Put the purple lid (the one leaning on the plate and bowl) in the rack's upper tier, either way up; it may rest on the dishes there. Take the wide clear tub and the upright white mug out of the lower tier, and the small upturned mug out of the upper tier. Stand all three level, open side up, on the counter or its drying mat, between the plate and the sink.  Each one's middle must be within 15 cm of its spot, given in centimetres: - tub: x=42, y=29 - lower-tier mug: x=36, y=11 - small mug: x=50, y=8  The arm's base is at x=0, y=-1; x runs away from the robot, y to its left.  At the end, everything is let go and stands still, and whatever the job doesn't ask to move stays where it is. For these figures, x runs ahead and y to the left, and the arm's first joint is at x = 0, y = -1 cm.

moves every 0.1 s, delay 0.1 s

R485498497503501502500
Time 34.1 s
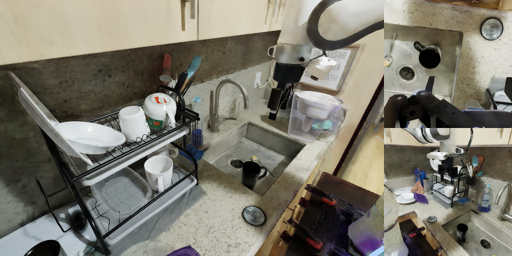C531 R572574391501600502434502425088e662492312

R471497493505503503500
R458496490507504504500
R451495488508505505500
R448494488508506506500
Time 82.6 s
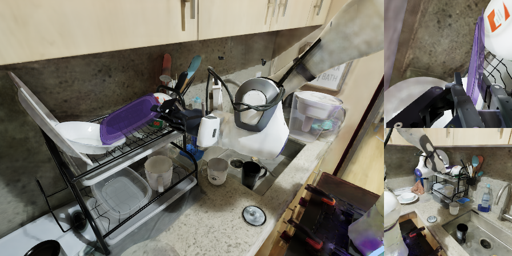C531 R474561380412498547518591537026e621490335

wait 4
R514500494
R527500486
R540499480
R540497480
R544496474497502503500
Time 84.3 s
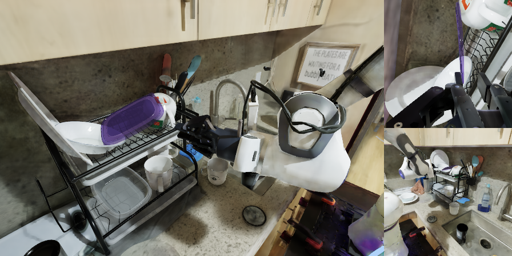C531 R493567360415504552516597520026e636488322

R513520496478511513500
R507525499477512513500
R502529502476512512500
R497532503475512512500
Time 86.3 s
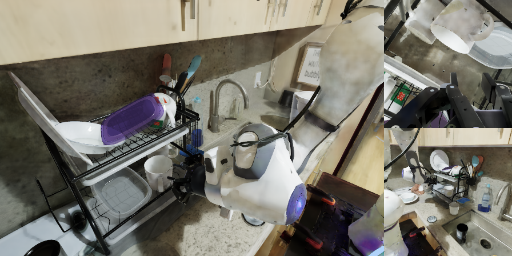C531 R486605360435542563456547423036e610495337

R481532513474512509500
R475529518475512509500
R478523517481509507500
R477517517486507505500
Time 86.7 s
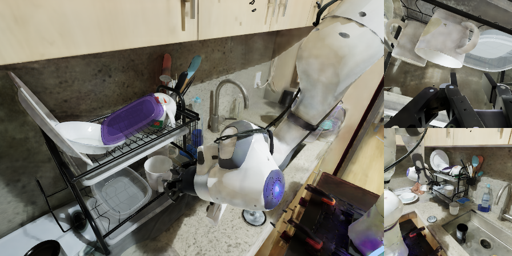C531 R481612363437551558444523420037e604498342

R479511514491505504500
R480507512493503504500
R482506511494503503500
R486506509495502502500
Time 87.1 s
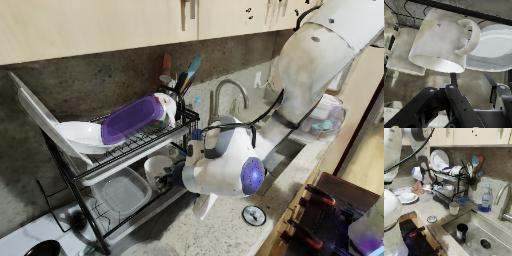C531 R475614368438555556440513421037e600501347

R489506508496502502500
R491506507496502502500
R492506506497502502500
R493505506497502501500
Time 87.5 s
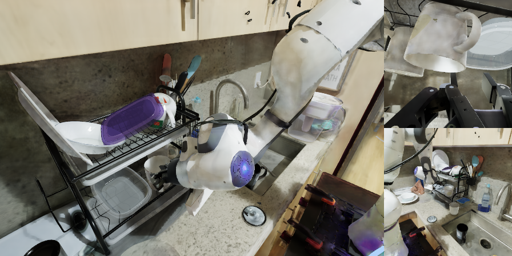C531 R471614371438556555439510421037e598503349

R493505505497501501500
R495505504497501501500
R498506503
R500506501
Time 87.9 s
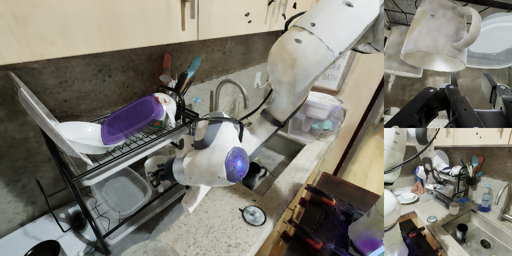C531 R469614372437556554439507421037e597504350

R501505500
R501505500
R502504500
R502504500
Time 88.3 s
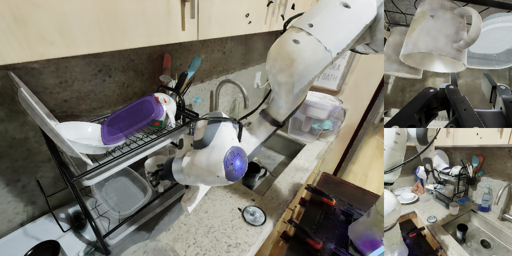C531 R469615372438557554438507422037e597505351

R501503500
hold
hold
hold
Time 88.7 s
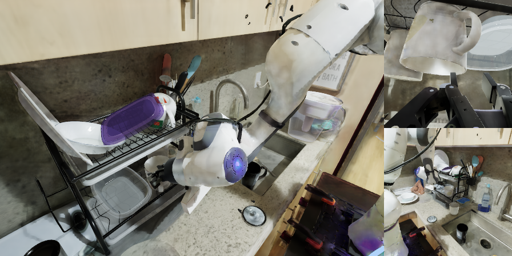C531 R469616372438557554438506422037e596505351

hold
hold
R493506507
R487511512
R483516516
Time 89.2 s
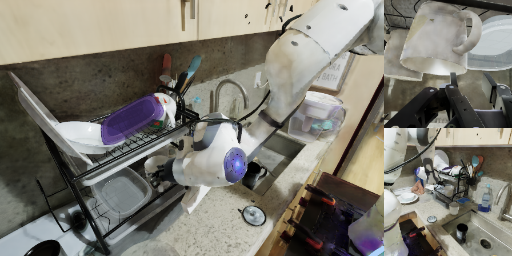C531 R469616373438557554438506422037e596505351

R484514512
R484514510
R485511508
R486509508
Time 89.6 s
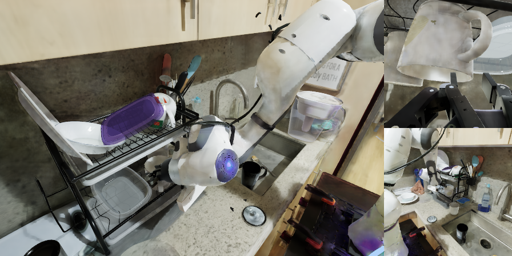C531 R465620377438557554438506422037e592509354

R487508508
R489507507
R489507506
R490506506
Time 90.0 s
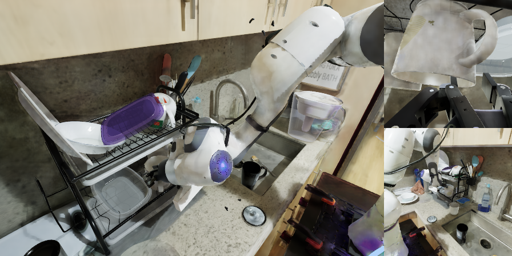C531 R463622379438556554438506422037e590512356

R490506505
R492505504
R493503503
R495501501
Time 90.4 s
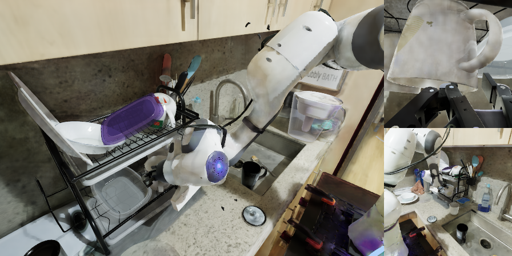C531 R461624381438556554437505422037e589514357

R496500501
R497500500
R497500500
R497500500
R498500500
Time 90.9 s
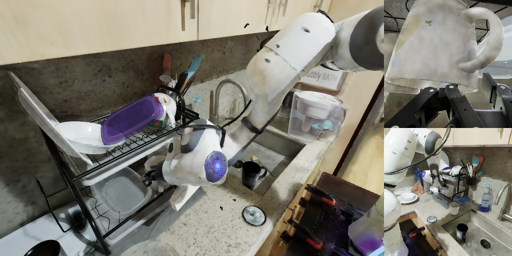C531 R460624381438556554437505422037e588514358

hold
hold
hold
hold
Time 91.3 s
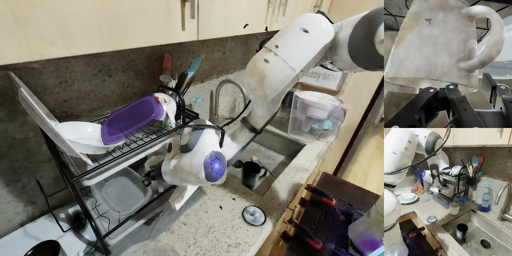C531 R460624381437556554438506422037e588515358

R501500499500500499462
R501500499500500499462
R501500500500501500466
R501500500500501500476
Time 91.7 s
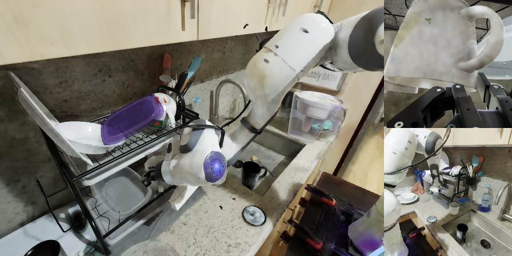C531 R460624381437556554438507422020e588515358

R501500500500501500485
R503502500499501499490
R503502500499501499490
R503502500500501499490
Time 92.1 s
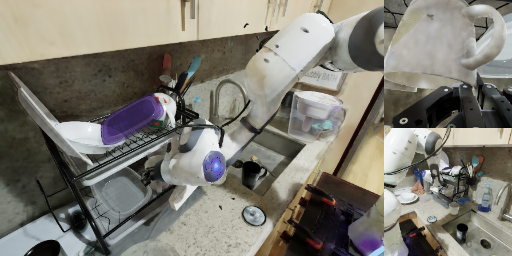C531 R459624381437556554438507422011e588515358

R503502500
R503502500
R503502500
R502502500
R502502500
R502502500
R502502500
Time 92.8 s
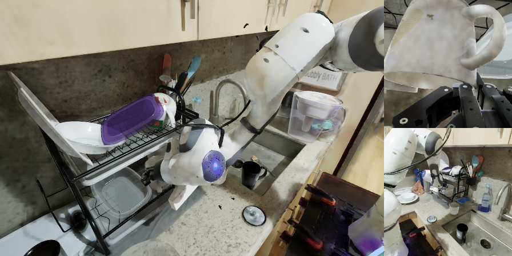C531 R459624381438556554438507422011e588515358

R502502500
R502502500
R502502500
R502502500
R502502500
R502502500
R502502500
R502488499
R502475499
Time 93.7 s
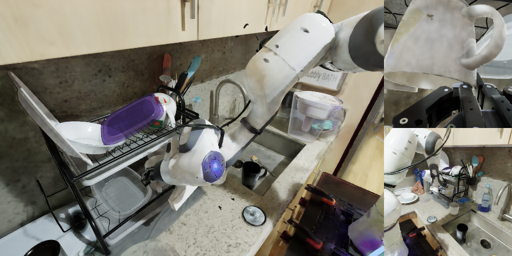C531 R459624381438556555438507422011e588514357

R505461496
R507448494
R517448486501498502491
R527452480501498503491
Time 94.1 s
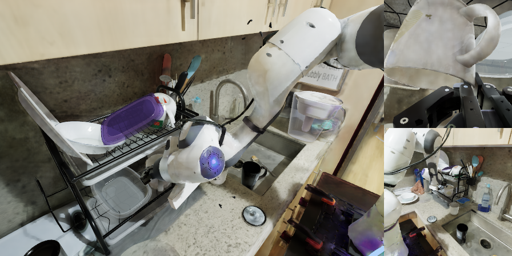C531 R460622380441559555436508423009e589513356

R533460477501498503491
R540468474501498503491
R544472473500499503491
R542471477501500504491
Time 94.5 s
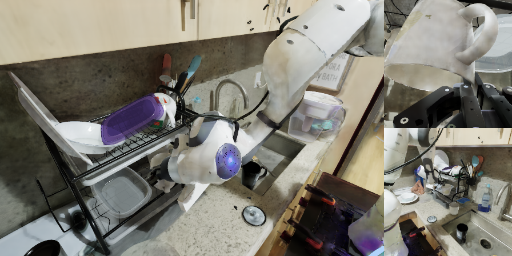C531 R469616372440559554438508422009e596505351

R543470480501500504491
R543470482502500505491
R543471483502501505491
R545474489502502505491
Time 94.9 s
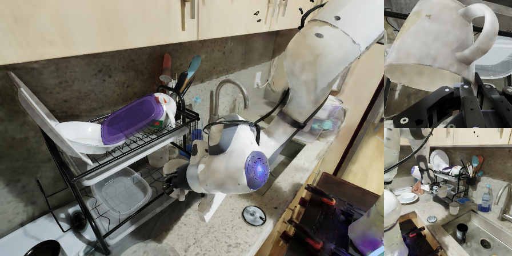C531 R480616365441560553438508422009e602500346

R547477494502504505491
R546479499502505505491
R545483507503506505491
R542485514503507505491
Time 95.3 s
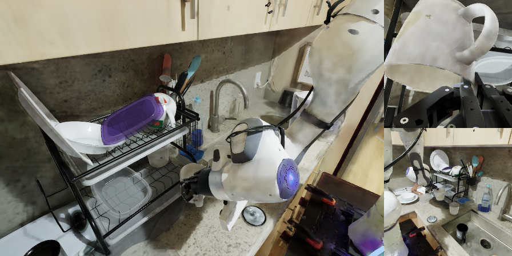C531 R496618361443562555436509424009e610495340

R540487519504508504491
R538489523503509504491
R536490525503510504491
R534491526503510504491
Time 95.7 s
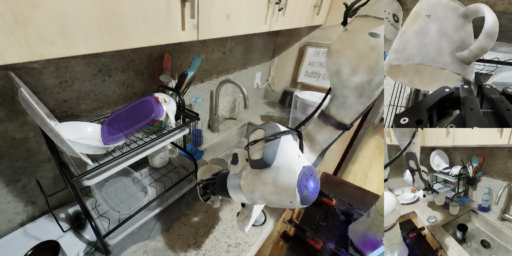C531 R510622364449563559430510429009e615492337

R534491527503510504491
R533492527503509504491
R533492527503509504491
R531495526503509504491
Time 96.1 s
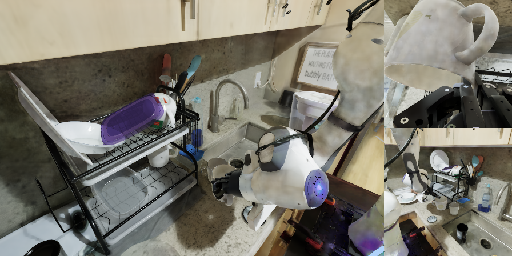C531 R523627371457564564424512437009e617492336

R529498525503508504491
R525500523503507504491
R514495518503505505491
R503498514503502505491
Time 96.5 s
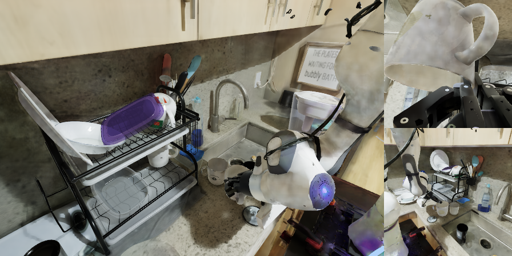C531 R535633376465564568418514444009e618492337

R494501510503500506491
R490504508503499506491
R488506507502499505491
R487505506502499505491
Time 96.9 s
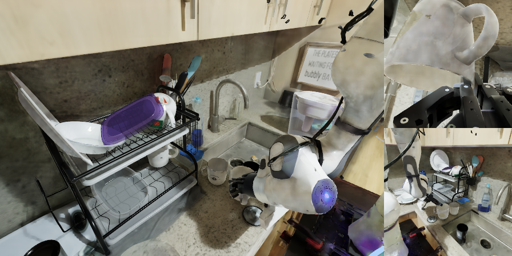C531 R539636378466563570417515447009e616492339

R484502506502499505491
R482500506502498506491
R480498505501498506491
R480498505501498506491
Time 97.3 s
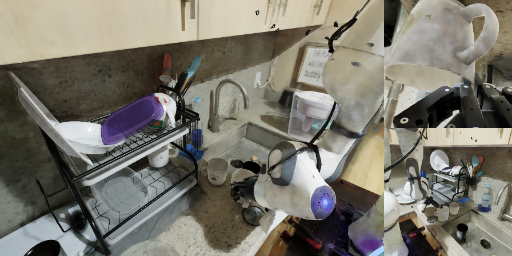C531 R540640378467563571416516447009e613494341

R481499504501499506491
R482499504500499506491
R483499503500499505491
R483499502500498505491
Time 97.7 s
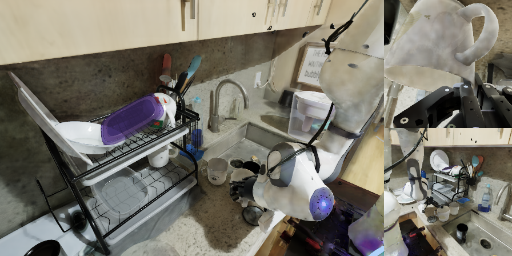C531 R540640379467562571416516448009e612494342

R484499501500498505491
R484499501499498505491
R484499501499499505491
R484499501499499505491
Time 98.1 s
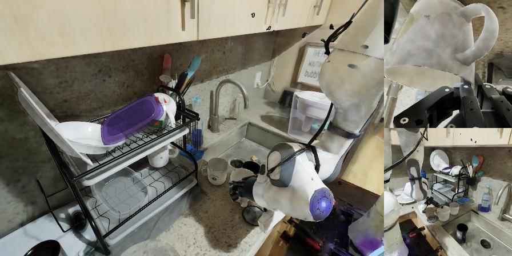C531 R539640379467561571416516447009e611495342

R486499501499499504491
R489500501
R494500501
R498500501
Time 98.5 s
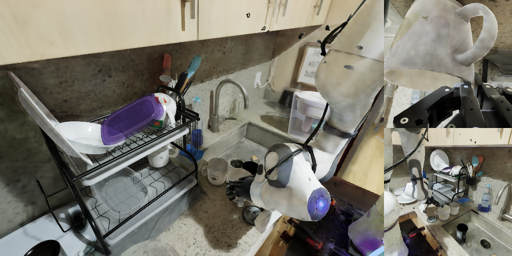C531 R536640379464561571417512446009e610495343

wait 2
R502499500
R502499500
R502499500
R502499500
R502499500
R502499500
R502499500
R502499500
R502499500
R502499500500500499527
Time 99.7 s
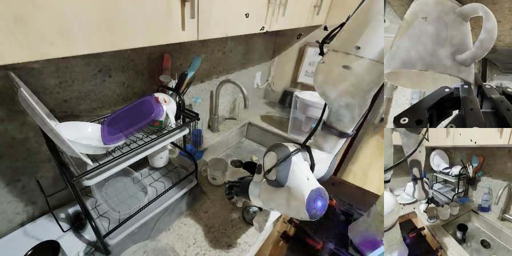C531 R535640380463560571416511447009e610495344

R502499499500500499527
R502499499500500499525
R501499498500499499516
R500499498500499499507
